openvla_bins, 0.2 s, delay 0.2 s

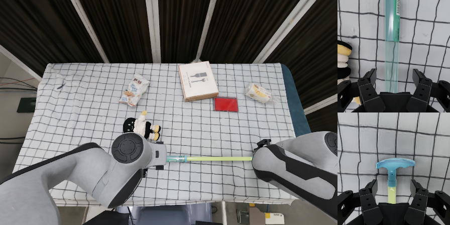R 384 199 654, -3 37 93, 1 93 -37, 58. L -97 197 642, -2 37 93, 2 93 -37, 64. Camera 724, 1 -36 -93

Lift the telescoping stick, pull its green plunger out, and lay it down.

128 126 123 129 127 128 255 128 126 123 128 128 128 255
